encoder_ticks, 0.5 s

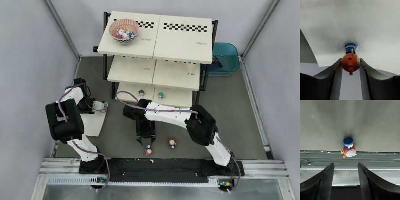R joints 65 124 103 -72 -7 62, 113 68 71, -16 -1 -99, 6 -100 0, 42. L joints 15 100 61 -46 -6 106, 302 444 41, 6 14 -99, -100 0 -6, 29. Camera -145 21 958, 49 3 -87, 2 -100 -3
2793,3464,3217,1226,1970,2750,42,2223,3180,2746,1529,1976,3252,29

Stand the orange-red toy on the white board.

2797,3477,3155,1304,1989,2714,42,2223,3181,2747,1529,1976,3252,53
